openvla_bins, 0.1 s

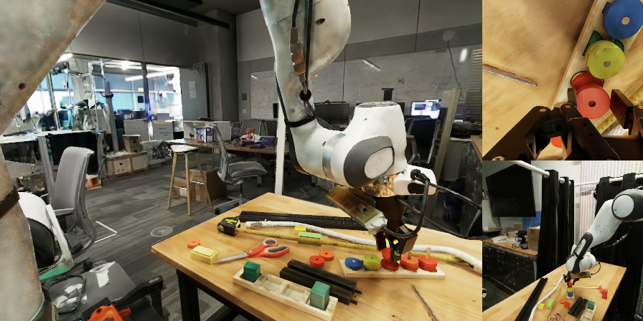R 334 207 600, 24 91 34, -24 -28 93, 35. Camera 387, -2 -98 -20

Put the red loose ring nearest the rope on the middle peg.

128 129 128 127 128 130 0
